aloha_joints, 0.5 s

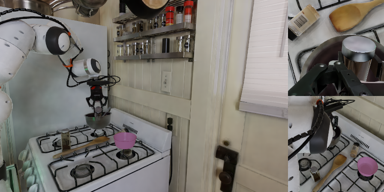R joints 30 37 10 -82 -21 94 -25, 524 322 174, -14 -44 -89, -94 34 -2, 42. Camera 77 -646 463, 64 75 -18, 76 -64 2
[0.528, 0.642, 0.178, -1.427, -0.358, 1.633, -0.442, 0.48]

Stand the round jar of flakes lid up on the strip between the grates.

[0.533, 0.614, 0.169, -1.454, -0.376, 1.617, -0.426, 0.02]
